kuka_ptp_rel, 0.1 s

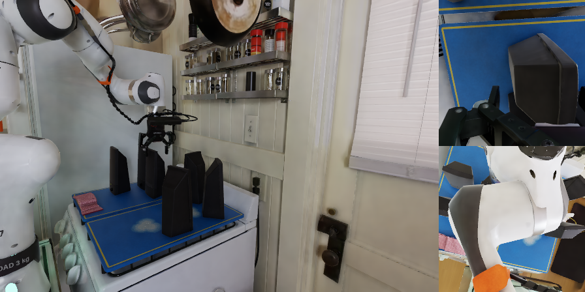R joints 55 5 -26 -119 3 124 -59, 491 285 223, 1 2 -100, -100 8 -1, 87. Camera 72 -646 444, 63 75 -17, 77 -64 3

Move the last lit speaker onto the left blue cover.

PTP_REL {A1 -1.30, A2 -1.15, A3 -0.62, A4 0.55, A5 -0.48, A6 -1.58, A7 6.50}
GRIP(86.3)
